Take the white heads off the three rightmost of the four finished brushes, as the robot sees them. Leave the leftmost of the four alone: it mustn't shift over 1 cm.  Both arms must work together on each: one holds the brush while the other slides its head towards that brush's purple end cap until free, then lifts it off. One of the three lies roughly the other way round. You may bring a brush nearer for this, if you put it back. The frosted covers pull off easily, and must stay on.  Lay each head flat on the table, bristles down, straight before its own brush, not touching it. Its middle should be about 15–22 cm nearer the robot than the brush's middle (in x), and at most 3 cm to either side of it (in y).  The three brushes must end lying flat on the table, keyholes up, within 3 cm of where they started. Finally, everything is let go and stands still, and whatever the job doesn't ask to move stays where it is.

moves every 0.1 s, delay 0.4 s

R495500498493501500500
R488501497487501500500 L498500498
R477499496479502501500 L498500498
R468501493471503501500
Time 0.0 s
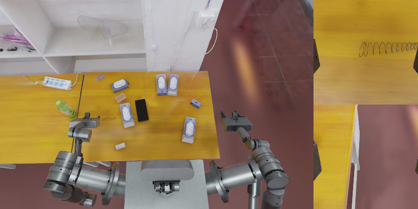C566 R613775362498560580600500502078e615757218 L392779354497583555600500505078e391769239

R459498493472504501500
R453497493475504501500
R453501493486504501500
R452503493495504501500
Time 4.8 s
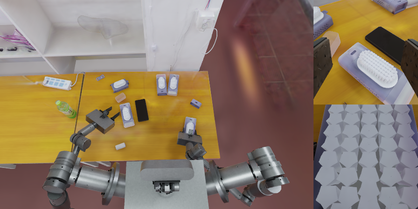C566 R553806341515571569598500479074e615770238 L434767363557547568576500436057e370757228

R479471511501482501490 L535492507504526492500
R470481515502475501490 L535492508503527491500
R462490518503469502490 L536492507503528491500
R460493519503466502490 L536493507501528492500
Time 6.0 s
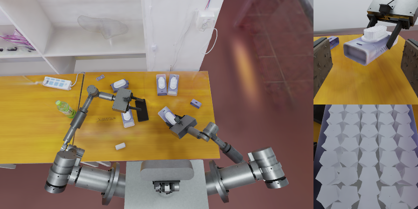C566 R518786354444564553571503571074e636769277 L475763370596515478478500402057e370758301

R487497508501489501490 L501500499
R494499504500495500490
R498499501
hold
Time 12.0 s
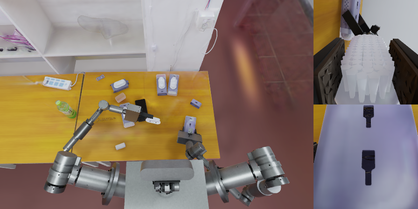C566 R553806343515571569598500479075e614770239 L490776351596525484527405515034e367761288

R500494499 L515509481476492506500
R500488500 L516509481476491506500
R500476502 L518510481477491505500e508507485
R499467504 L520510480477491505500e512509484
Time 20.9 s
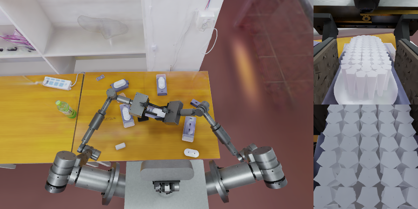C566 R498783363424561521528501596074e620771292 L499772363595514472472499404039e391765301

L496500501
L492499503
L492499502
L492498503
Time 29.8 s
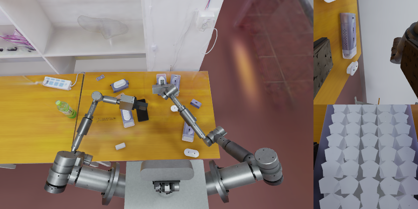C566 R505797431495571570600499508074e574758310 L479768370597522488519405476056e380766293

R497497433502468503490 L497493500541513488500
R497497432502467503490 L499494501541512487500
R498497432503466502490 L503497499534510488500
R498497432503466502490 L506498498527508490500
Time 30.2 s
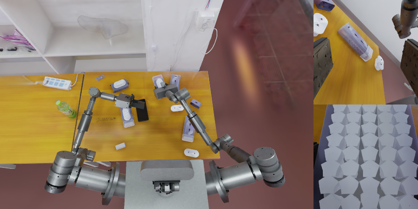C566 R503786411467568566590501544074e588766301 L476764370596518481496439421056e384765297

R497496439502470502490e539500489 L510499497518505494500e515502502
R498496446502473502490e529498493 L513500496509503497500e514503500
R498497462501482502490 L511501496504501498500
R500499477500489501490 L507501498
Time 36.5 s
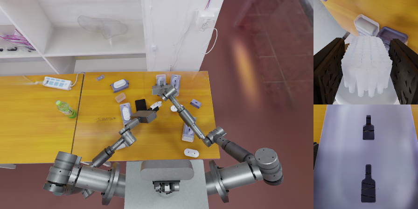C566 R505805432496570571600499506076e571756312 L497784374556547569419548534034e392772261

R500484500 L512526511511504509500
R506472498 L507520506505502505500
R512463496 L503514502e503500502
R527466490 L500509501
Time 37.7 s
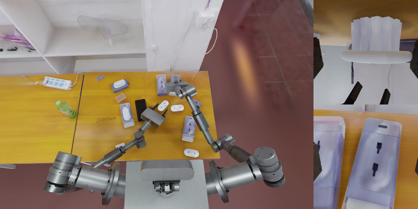C566 R530781424496570572600499506078e585765305 L507806384550538577416499555072e399773266

R502500499
hold
hold
L499496498
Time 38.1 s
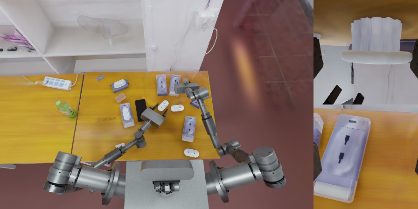C566 R543777419496569572600499506078e592768300 L507806384550538577416499555072e399773266

L498492497
L495483493
L492476489
L487469482
L484465477
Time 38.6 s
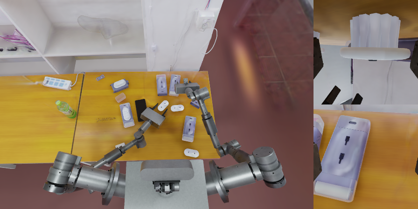C566 R543777419496569572600499506078e592768300 L506804385550538578416500554072e398773265

L483468476
L483471476
L488481483e483496496
L493489490e488497500
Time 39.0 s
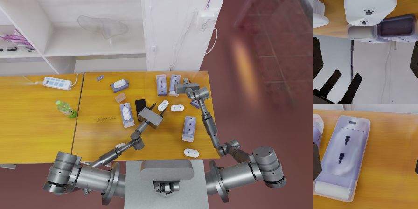C566 R543777419496569572600499506078e592768300 L502792379550538578416499554072e392772264

L496495495
L499499499
hold
hold
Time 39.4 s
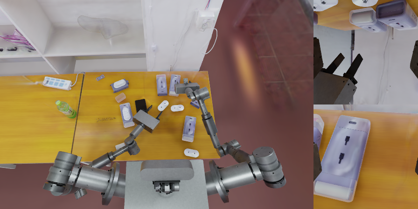C566 R543777419496569572600499506078e592768300 L496781370550538578416500554072e385771260

hold
hold
hold
hold
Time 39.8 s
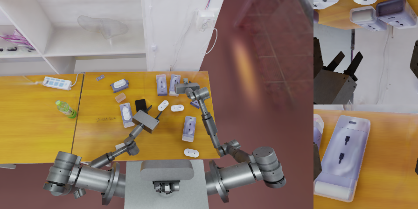C566 R543777419496569572600499506078e592768300 L496780369550538578416500554072e384770260

hold
hold
hold
hold
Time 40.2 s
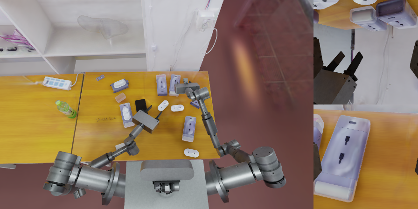C566 R543777419496569572600499506078e592768300 L496780369550538578416500554072e384770260

hold
hold
hold
hold
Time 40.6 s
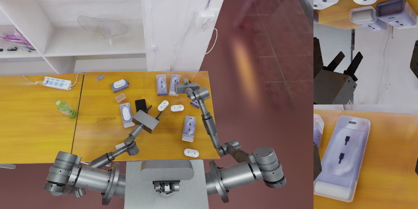C566 R543777419496569572600499506078e592768300 L496780369550538578416500554072e384770260

done
